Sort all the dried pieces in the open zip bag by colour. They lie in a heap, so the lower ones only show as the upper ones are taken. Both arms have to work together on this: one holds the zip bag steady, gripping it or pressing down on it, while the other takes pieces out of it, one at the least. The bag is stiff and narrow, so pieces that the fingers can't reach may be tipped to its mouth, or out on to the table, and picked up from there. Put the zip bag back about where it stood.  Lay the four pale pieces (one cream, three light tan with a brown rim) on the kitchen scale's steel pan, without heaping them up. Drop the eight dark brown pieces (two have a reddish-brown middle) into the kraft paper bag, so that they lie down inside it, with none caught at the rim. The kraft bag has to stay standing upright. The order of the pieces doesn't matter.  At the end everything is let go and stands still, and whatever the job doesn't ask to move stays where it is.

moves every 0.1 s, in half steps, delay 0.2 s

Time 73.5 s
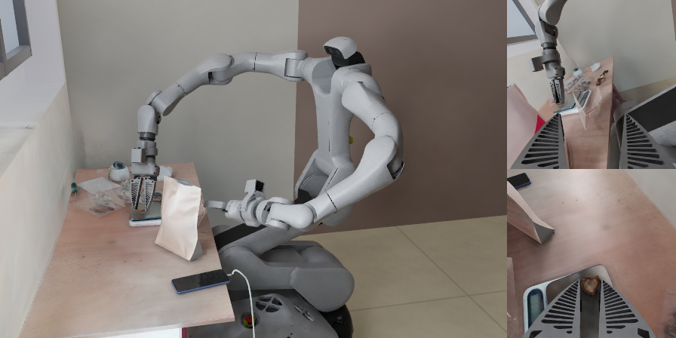C520 R397694683494588453401501515032e467590769 L469675649446532578580546537103e581603587 E500530

hold
hold
R500500500499500502514
R500500500499500502513
R499500502500500500509
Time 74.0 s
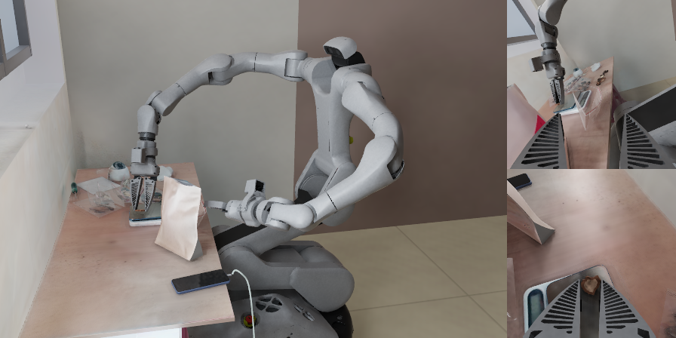C520 R397694683494588453401501515034e467590769 L469675649446532578580546537103e581603587 E500530

R497498501
hold
hold
hold
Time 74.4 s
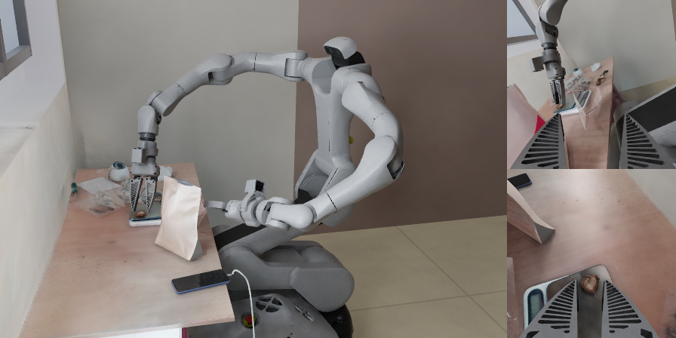C520 R397694683494588453401501515044e467590769 L469675649446532578580546537103e581603587 E500530

hold
R501476509
R502452518
R510454547506504500500
R519470567511506498500
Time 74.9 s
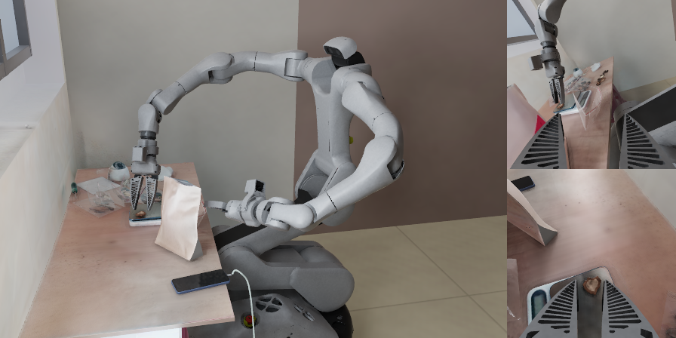C520 R398691683494587452401501514044e467588771 L469675649446532578580546537103e581603587 E500530

R521478568511506498500
R521486568511506498500
R527494575512506496500
R527496575512506496500
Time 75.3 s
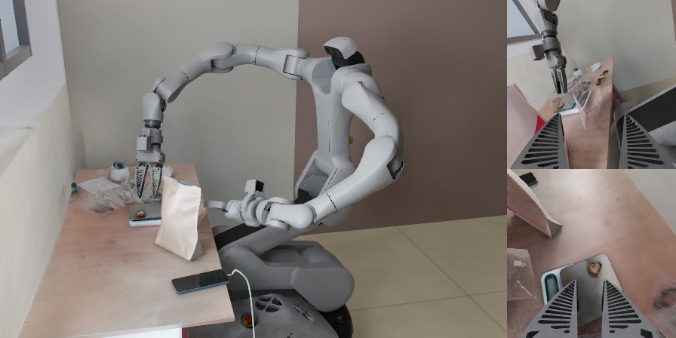C520 R402685693493590457401500517044e468579779 L469675649446532578580546537103e581603587 E500530

R525496574513504499500
R526496577515504499500e516490541
R525496574514506497500e515494538
R527500575512506496500
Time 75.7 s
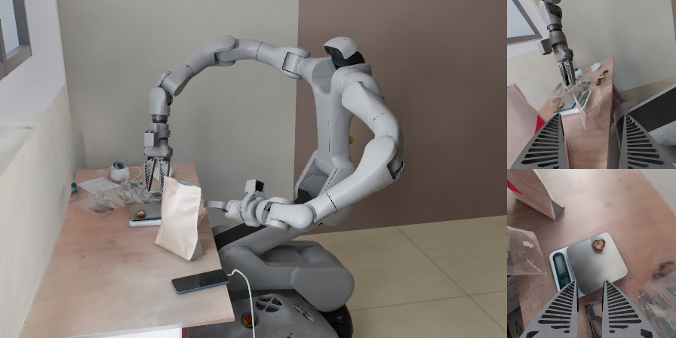C520 R407684707494594465402501519044e471574787 L469675649446532578580546537103e581603587 E500530

R526504577511504498500
R527504575511504498500
R525508574511506498500
R525514574511504498500
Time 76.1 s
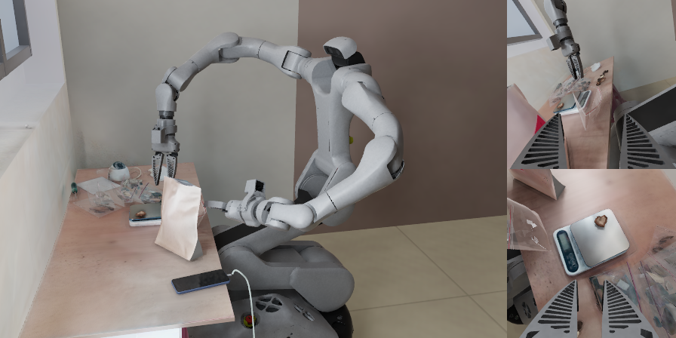C520 R413684720495596473402501522044e474573794 L469675649446532578580546537103e581603587 E500530

R525518574509504499500
R528518573509504499500
R528520573509504499500
R527520570509504499500
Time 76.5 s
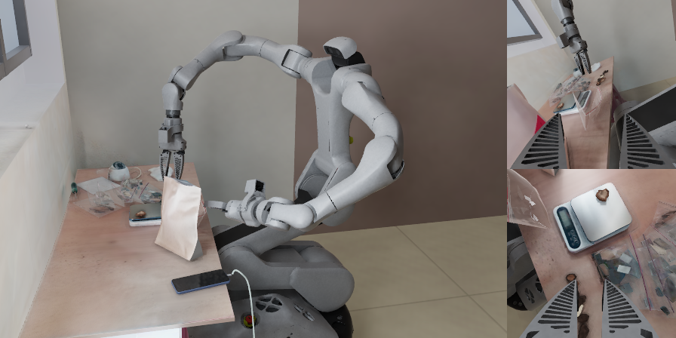C520 R418686734495598479403500524044e478572801 L469675649446532578580546537103e581603587 E500530

R527520570508504497500e527518536
R527520570508504497500e528520534
R529520565508504497500
R523516545505502498500
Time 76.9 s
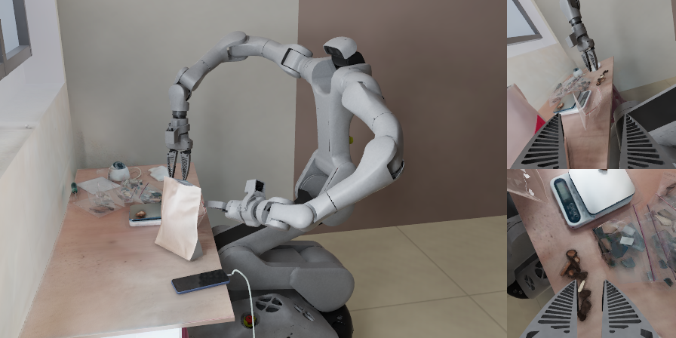C520 R423689747495599485403499526044e483574808 L469675649446532578580546537103e581603587 E500530

R516510536504502500500
R516512536
R515512538505502498500
R514510531
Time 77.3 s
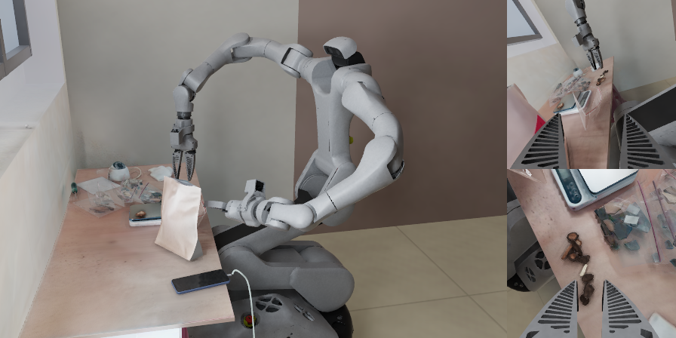C520 R426692755495599488404499527044e487576812 L469675649446532578580546537103e581603587 E500530

R511508526
R510508523503502499500
R510506519e503490503
R509508521504502500500e502488501
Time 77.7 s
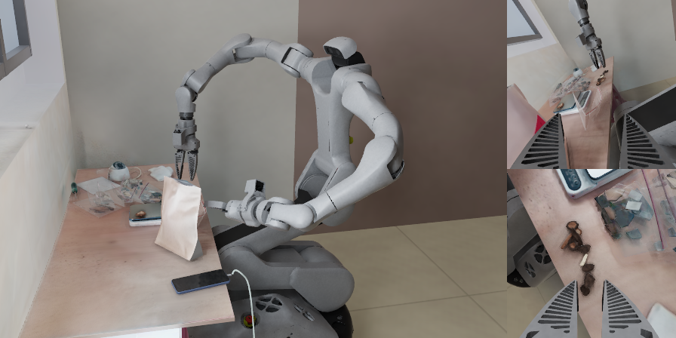C520 R428693760496599489404499528044e489576814 L469675649446532578580546537103e581603587 E500530

R500500511
R504502512
R508504514
R505504508
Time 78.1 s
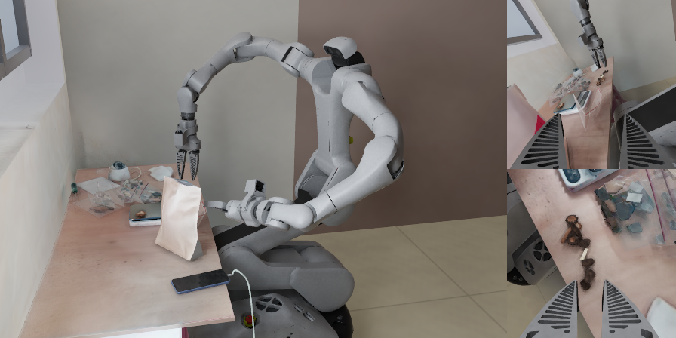C520 R429694762496599491404498529044e490575815 L469675649446532578580546537103e581603587 E500530

R504504506e495494496
R504504506e493494495
hold
hold
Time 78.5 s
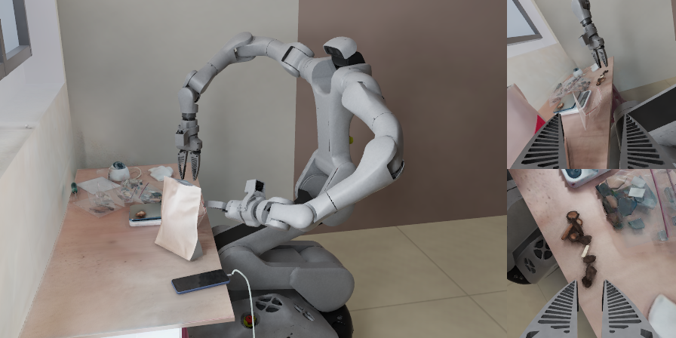C520 R430695763496600491404499529044e491575815 L469675649446532578580546537103e581603587 E500530

hold
R499504497501506498494
R498508493501512498494
R498510493503516499500
R503510499503512499500
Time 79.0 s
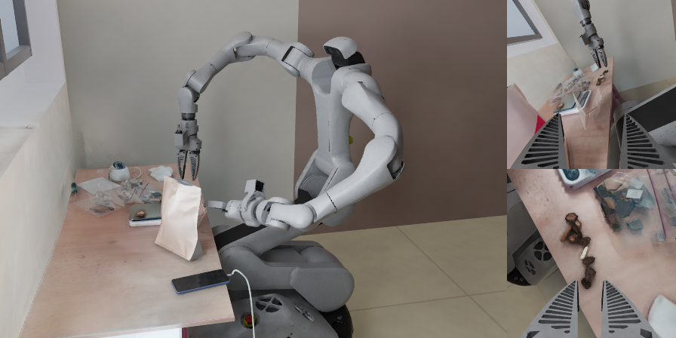C520 R429695763496599491405499531040e490575815 L469675649446532578580546537103e581603587 E500530

R503512499503510499500
R500510494501512498500
R500512494501514498500
R501510498503510499500
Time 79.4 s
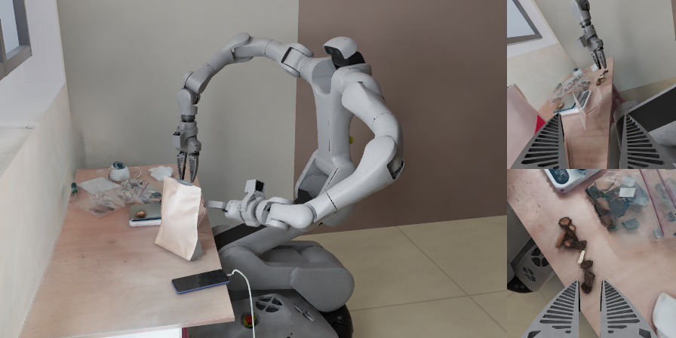C520 R429696761495600491408499540038e488575813 L469675649446532578580546537103e581603587 E500530

R503512499
R500512496
R498514493
R497512490
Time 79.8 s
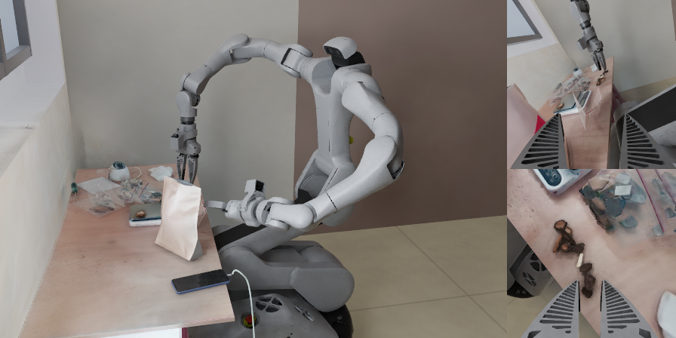C520 R429698760495600493411499545038e486576811 L469675649446532578580546537103e581603587 E500530

R497512490
R498512493
R500512496
R501508498
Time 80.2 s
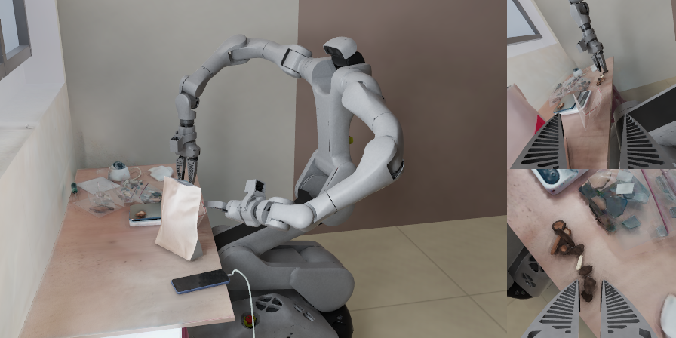C520 R428700759495600493411499545038e485577810 L469675649446532578580546537103e581603587 E500530

R501506498
R500506500
R502506501
R502506501
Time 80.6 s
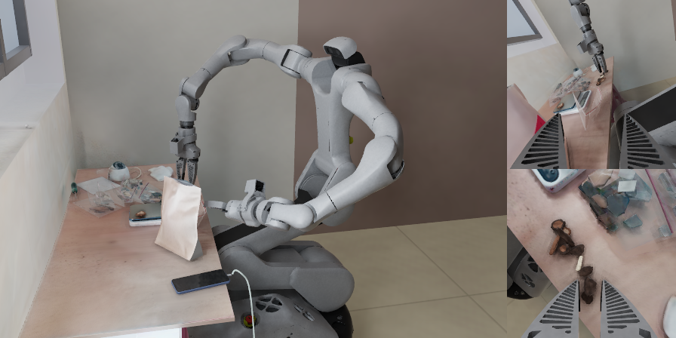C520 R428701759495600493410499545038e484577810 L469675649446532578580546537103e581603587 E500530

R502508501
R502508501
R500508500
R500508500
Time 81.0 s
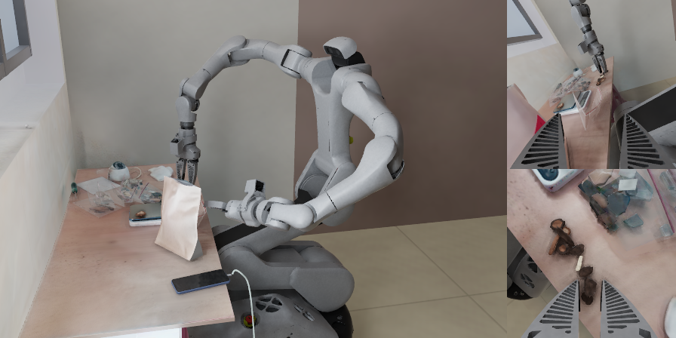C520 R428702759495600493410499545038e484578810 L469675649446532578580546537103e581603587 E500530

R500508500
R500504500
hold
hold
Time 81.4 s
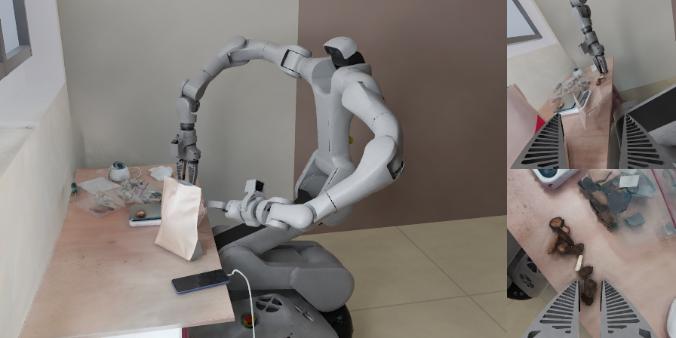C520 R428703759495600493411499545038e484578810 L469675649446532578580546537103e581603587 E500530

hold
R501502498499500502495
R500502500500500500495
R503500499498500499495
R500500500500500500495
R501502503500500500495
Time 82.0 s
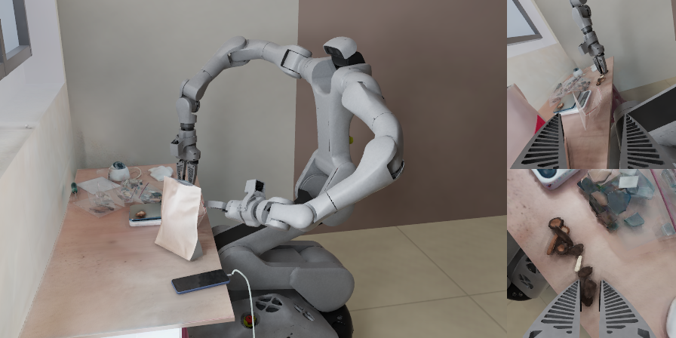C520 R428704759495600493411499545032e485578810 L469675649446532578580546537103e581603587 E500530

R502500501500500500495
R502500501500500500495
R500500500500500500495
R499500502500500500495
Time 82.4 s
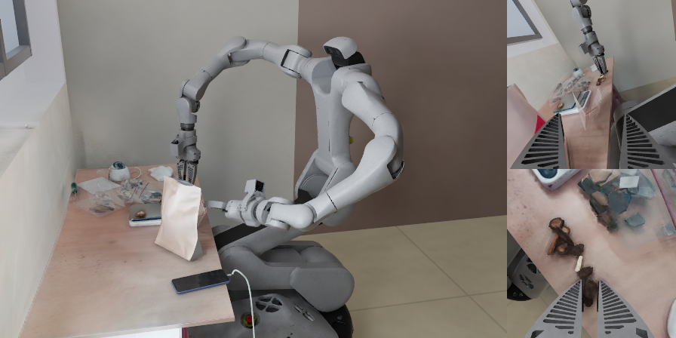C520 R428704759495600492411499545024e485578810 L469675649446532578580546537103e581603587 E500530

R499500502500500500495
R499500502500500500495
R500500500500500500508
hold
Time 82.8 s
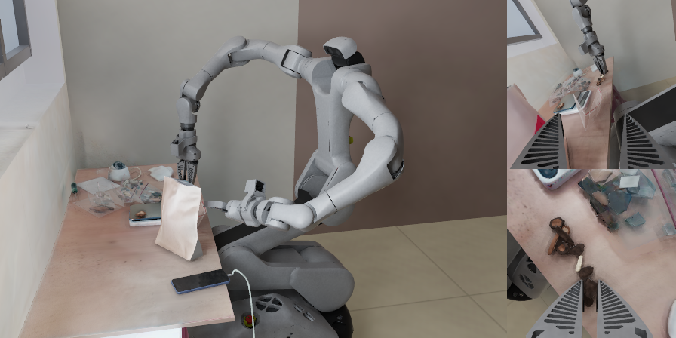C520 R428704759495600492411499545023e485578810 L469675649446532578580546537103e581603587 E500530

hold
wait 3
R493472495497500501500
R487444491493498502500
R490426460485496505500
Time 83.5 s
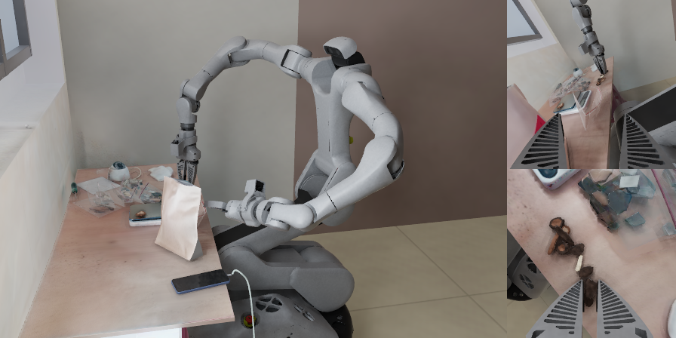C520 R428703759495600492411499545023e485578810 L469675649446532578580546537103e581603587 E500530

R495420429478494507500
R502438422478494507500
R500454423480494507500
R504466422481494505500
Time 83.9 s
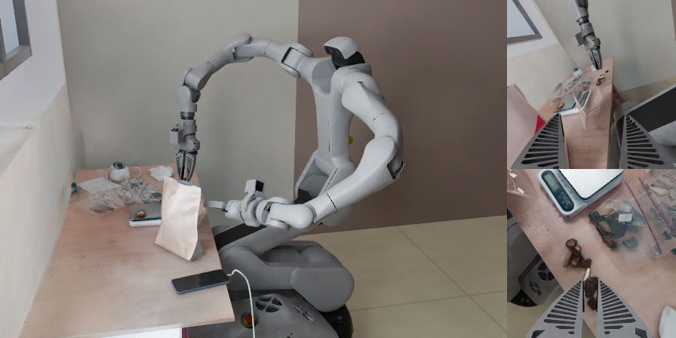C520 R428690750493598482409501542023e489576813 L469675649446532578580546537103e581603587 E500530

R503476448488498504500
R503478448488498504500
R505472436485496505500
R508468424483494504500
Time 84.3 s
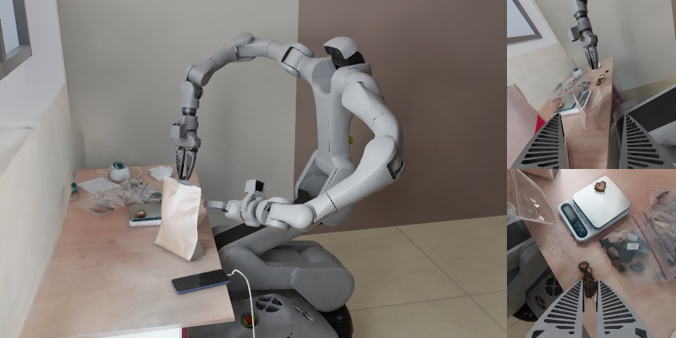C520 R429685738490595471408502539023e490576815 L469675649446532578580546537103e581603587 E500530

R505476448488496504500
R503478448488496504500
R505474436483496504500
R507468426481494504500
